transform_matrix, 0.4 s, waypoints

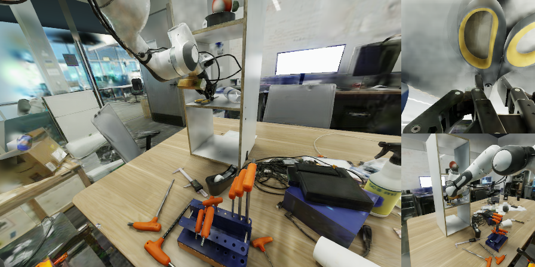R 859 116 330, 55 -3 -84, 6 100 0, 21. Camera 203 -278 479, 73 53 -42, 55 -83 -8
matrix: -0.835 0.060 0.547 0.859 0.052 0.998 -0.029 0.116 -0.548 0.005 -0.837 0.330; gripper: 0.021

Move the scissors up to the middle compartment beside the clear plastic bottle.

matrix: -0.840 0.055 0.540 0.858 0.051 0.998 -0.024 0.117 -0.541 0.007 -0.841 0.330; gripper: 0.000
